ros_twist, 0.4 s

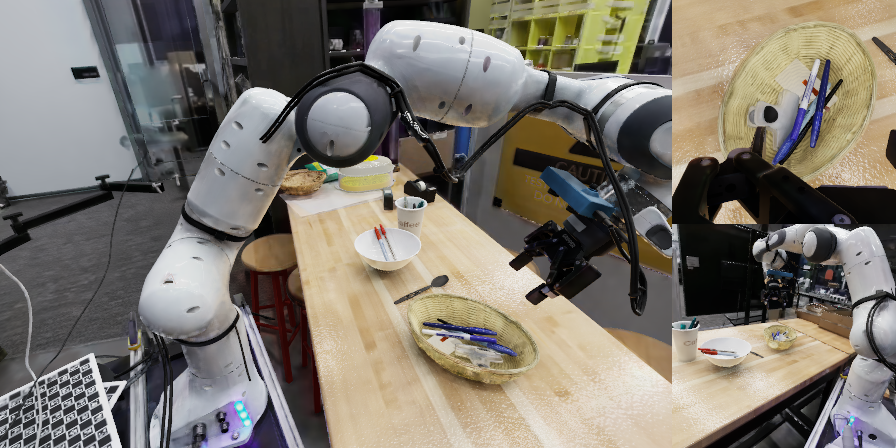R 488 -235 164, -49 37 -79, 60 80 1, 88. Camera 3 -513 543, 39 80 -46, 88 -47 -6

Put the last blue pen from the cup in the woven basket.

finished: true
